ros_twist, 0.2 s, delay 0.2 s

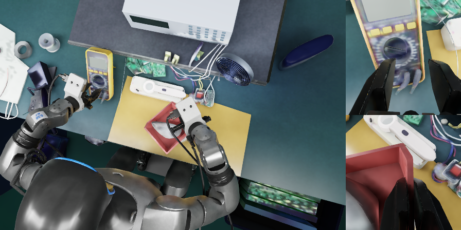R 240 -95 129, 39 54 -74, 68 -71 -17, 5. L 257 209 115, 65 -16 -75, -23 -97 1, 36. Camera 183 -153 876, 6 11 -99, 24 -97 -9

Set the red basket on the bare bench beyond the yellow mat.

right_twist: {linear: {x: -0.015, y: -0.143, z: 0.001}, angular: {x: 0.00, y: 0.00, z: -0.47}}
right_gripper: {position: 0.000}
left_twist: {linear: {x: 0.010, y: -0.080, z: -0.004}, angular: {x: 0.01, y: -0.02, z: -0.26}}
left_gripper: {position: 0.036}
